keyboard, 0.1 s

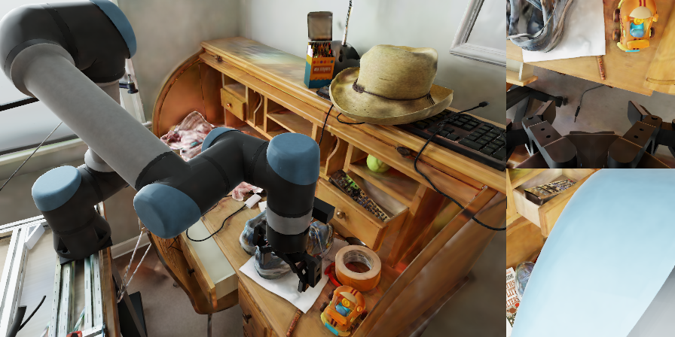R 61 508 346, 1 100 0, 74 -1 -68, 85. Camera 856, 0 58 81, 100 0 0

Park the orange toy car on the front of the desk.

> d10 f5
